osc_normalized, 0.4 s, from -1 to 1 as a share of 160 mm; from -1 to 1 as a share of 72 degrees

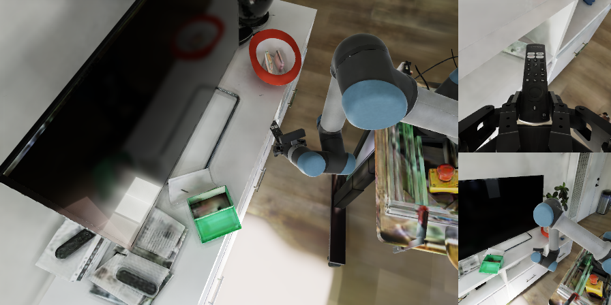R 474 6 141, 20 -66 -73, -92 -38 8, 35. Camera 644 595 1215, 4 -45 -89, -100 -6 -2

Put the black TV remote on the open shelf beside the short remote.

[0.326, 0.048, -0.303, -0.019, -0.069, 0.322, 0.99]
